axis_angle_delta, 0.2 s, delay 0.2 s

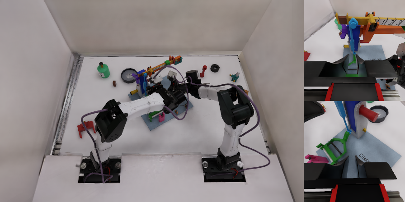R 381 -34 70, 14 91 -39, 97 -20 -13, 20. L 345 57 172, 84 49 -26, 50 -86 0, 24. Camera -169 41 950, 50 1 -87, -1 -100 -1

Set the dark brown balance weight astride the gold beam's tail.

right rotation: 0.06 0.92 0.40 0.1; gripper: 2.0
left position: -0.5 -1.9 2.5; rotation: 0.27 0.68 -0.68 17.6; gripper: 4.8
